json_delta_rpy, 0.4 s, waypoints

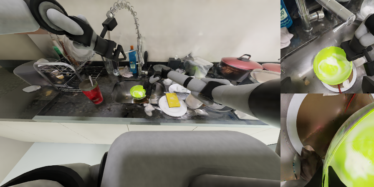R 542 -3 -34, -1 20 -98, 21 96 20, 5. L 479 163 303, 63 -48 -62, -60 -80 0, 71. Base. Camera 64 58 461, 69 0 -72, -1 -100 0

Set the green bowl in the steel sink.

{"right": {"position": {"x": 0.7, "y": 2.7, "z": -47.0}, "rotation": {"roll": 0.0, "pitch": 0.2, "yaw": -0.1}, "grip": 0.00}, "left": {"position": {"x": -0.1, "y": 0.1, "z": 0.1}, "rotation": {"roll": 0.1, "pitch": 0.0, "yaw": 0.0}, "grip": 0.80}}
